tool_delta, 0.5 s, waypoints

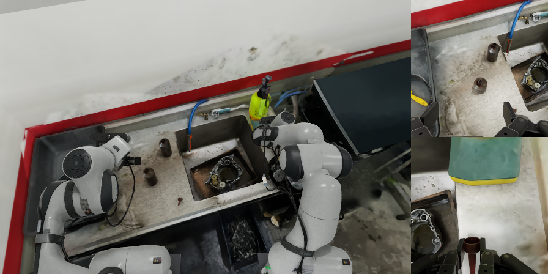R 356 1213 789, -7 97 25, 98 2 19, 24. L -317 803 437, -2 87 50, 100 2 1, 89. Camera 1256, -1 83 56, 100 1 0

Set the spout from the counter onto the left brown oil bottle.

R498330401546470548476
